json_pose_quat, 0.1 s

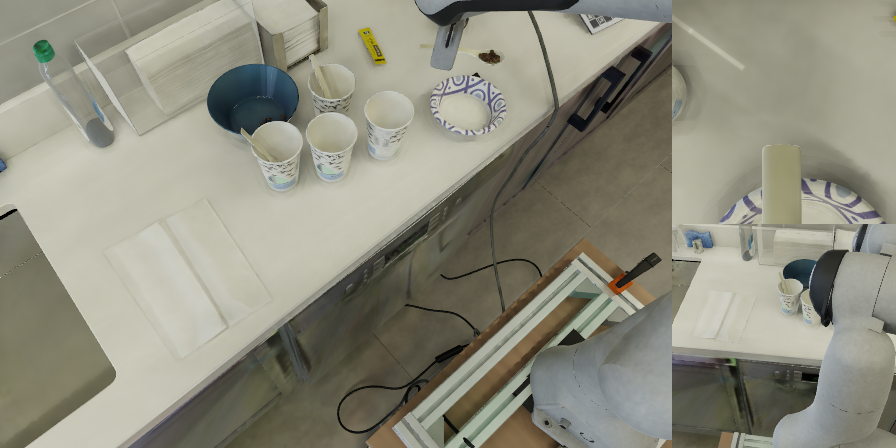R 547 -170 176, 0 0 -100, 58 -82 0, 10. Camera 173 396 780, 34 -29 -89, -64 -77 1
{"arm": {"position": [0.547, -0.170, 0.176], "rotation": [0.001, -0.953, -0.302, 0.000], "gripper": 0.010}}

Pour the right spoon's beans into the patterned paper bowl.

{"arm": {"position": [0.545, -0.169, 0.177], "rotation": [0.001, -0.953, -0.302, -0.001], "gripper": 0.006}}
